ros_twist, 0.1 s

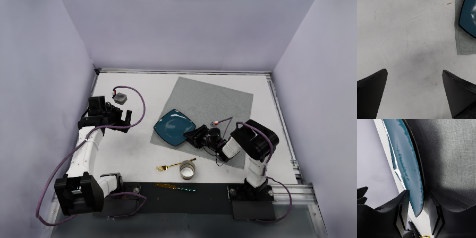R 280 -18 26, 62 65 -44, -30 -32 -90, 26. L 282 301 159, 63 -23 -75, -32 -95 2, 82. Camera -178 33 962, 52 0 -86, 1 -100 1

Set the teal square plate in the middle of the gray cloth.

right_twist: {linear: {x: 0.000, y: 0.000, z: 0.000}, angular: {x: 0.00, y: 0.00, z: 0.00}}
right_gripper: {position: 0.026}
left_twist: {linear: {x: 0.000, y: 0.000, z: 0.000}, angular: {x: 0.00, y: 0.00, z: 0.00}}
left_gripper: {position: 0.082}
